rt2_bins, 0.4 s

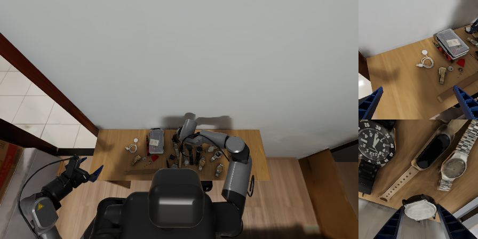R 471 -30 45, 27 18 -94, -57 82 0, 48. L 239 402 256, 74 -34 -58, -39 -92 4, 101. Camera 42 -38 1143, 45 0 -89, 0 -100 0

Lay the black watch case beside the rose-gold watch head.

0 57 96 133 129 127 178 244 128 128 128 128 128 128 0
